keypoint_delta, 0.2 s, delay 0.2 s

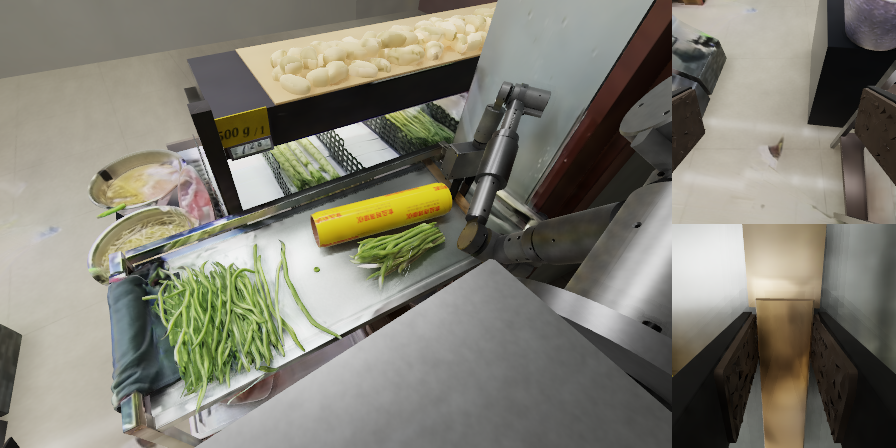R 352 639 682, -6 100 -2, 96 7 27, 25. L -606 676 52, -45 61 66, 84 2 55, 78. Base. Head -32 49. Camera 661, 0 75 66, 100 0 0

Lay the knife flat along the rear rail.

R515492473507501505492500500 L500500500 B500500502 E501500
